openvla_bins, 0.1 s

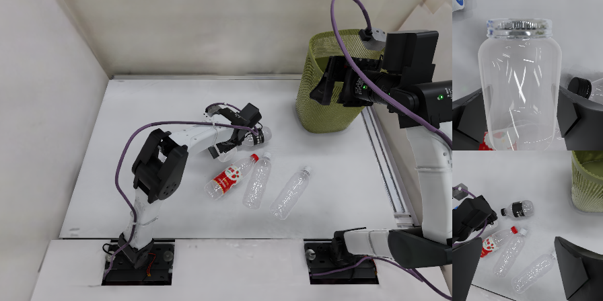R 251 -141 625, -31 -39 87, 95 -4 32, 86. L -19 -16 929, -34 0 94, 81 -51 29, 70. Camera 852, 0 -50 -87

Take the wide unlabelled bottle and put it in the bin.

128 128 128 128 128 128 244 134 128 121 138 130 138 81
